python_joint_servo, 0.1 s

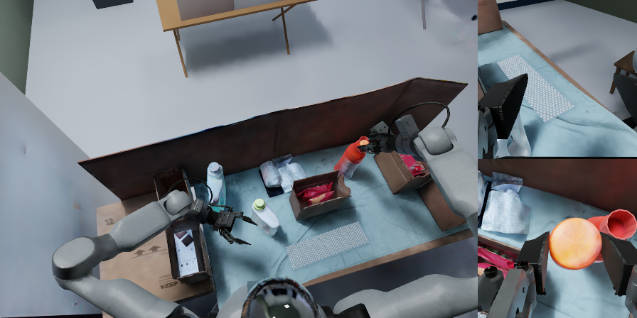R joints -93 -35 42 78 92 -31 -39, 597 -434 349, 48 28 -83, 50 -87 0, 42. L joints 149 31 -90 -106 -69 -21 58, 292 18 269, -36 -89 -27, -93 37 0, 74. Camera 57 55 1307, 47 0 -88, -5 -100 -2
right.servo_j([-1.627, -0.614, 0.741, 1.356, 1.610, -0.535, -0.683])
right.gripper.move(0.042)
left.servo_j([2.595, 0.544, -1.579, -1.851, -1.197, -0.363, 1.009])
left.gripper.move(0.074)

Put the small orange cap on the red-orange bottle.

right.servo_j([-1.802, -0.703, 0.776, 1.129, 1.649, -0.462, -0.799])
right.gripper.move(0.000)
left.gripper.move(0.075)
